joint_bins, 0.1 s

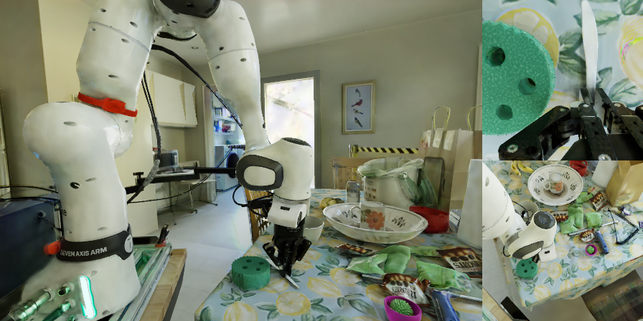R joints 5 20 7 -148 28 166 59, 406 94 14, -4 14 -99, 96 28 0, 8. Camera 264 -482 355, 6 99 -8, 100 -7 -4

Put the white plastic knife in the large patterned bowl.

131 123 125 128 124 122 132 1
